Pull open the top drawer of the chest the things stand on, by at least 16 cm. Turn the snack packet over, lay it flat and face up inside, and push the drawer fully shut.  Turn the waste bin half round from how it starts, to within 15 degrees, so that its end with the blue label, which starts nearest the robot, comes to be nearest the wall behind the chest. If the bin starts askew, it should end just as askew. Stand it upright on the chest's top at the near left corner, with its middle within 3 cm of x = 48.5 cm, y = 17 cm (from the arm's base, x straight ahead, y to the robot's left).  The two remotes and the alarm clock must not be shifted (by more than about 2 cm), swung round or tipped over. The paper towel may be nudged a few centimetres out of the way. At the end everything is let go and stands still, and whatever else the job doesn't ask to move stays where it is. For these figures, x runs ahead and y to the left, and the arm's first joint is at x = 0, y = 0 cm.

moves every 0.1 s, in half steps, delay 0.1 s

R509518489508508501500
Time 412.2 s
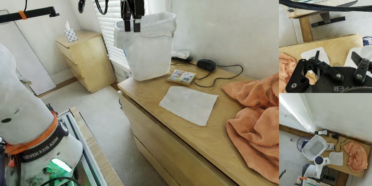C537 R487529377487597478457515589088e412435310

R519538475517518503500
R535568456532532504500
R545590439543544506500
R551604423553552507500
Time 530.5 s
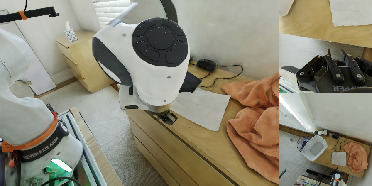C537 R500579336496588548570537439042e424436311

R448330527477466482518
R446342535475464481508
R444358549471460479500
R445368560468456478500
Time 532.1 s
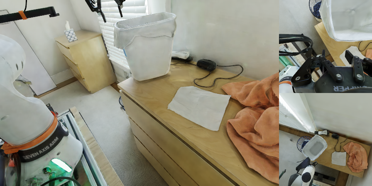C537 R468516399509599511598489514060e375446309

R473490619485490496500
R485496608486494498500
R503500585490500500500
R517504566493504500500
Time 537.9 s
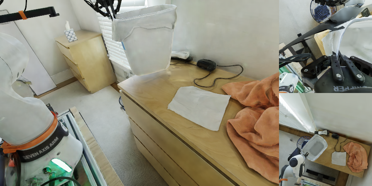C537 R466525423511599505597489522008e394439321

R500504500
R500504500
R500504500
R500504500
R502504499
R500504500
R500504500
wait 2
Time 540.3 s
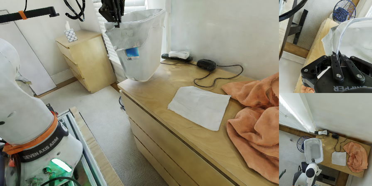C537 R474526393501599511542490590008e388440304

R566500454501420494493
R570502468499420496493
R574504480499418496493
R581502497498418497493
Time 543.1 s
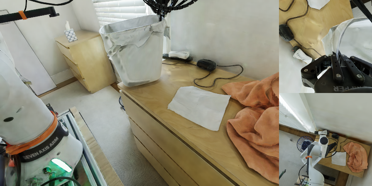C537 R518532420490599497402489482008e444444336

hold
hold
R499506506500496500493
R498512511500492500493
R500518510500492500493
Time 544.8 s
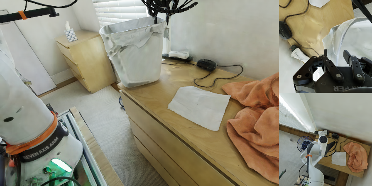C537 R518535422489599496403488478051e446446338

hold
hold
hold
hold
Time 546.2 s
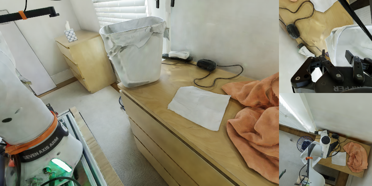C537 R525515415492600498403492479071e444443334

R534428430496498505518
R518454456496498505508
R504472478496498505500
R494486495496498505500
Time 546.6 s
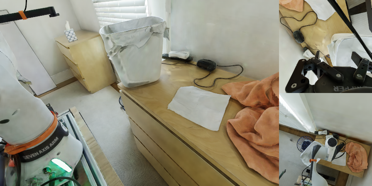C537 R530507407492600498403492479089e444442331

R490490500496498505500
R490490500496498505500
R494490502
R498494504
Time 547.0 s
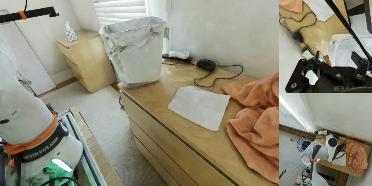C537 R529506406491600497403490478088e444442331

R501498504
R503504505
R504504502
R503504500
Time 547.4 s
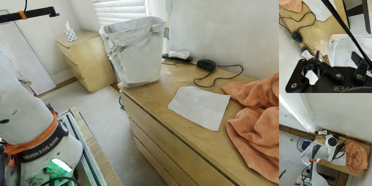C537 R529506407490599496403489478088e445443331

hold
hold
hold
hold
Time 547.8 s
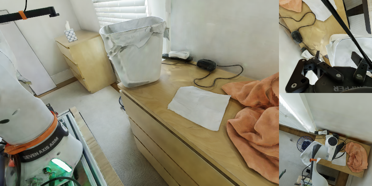C537 R529506407490599496403489478088e445443332

hold
hold
hold
hold
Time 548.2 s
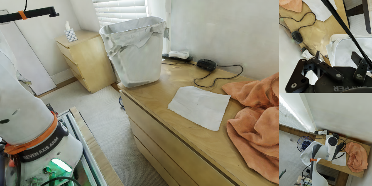C537 R529506407490599496403489478088e445443332

hold
hold
hold
hold
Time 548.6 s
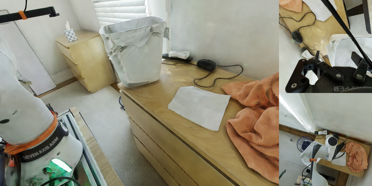C537 R529506407490599496403489478088e445443332

hold
hold
hold
hold
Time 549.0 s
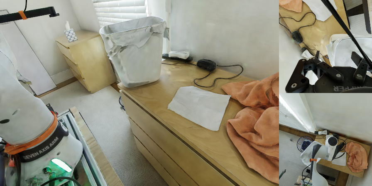C537 R529506407490599496403489478088e445443332

done
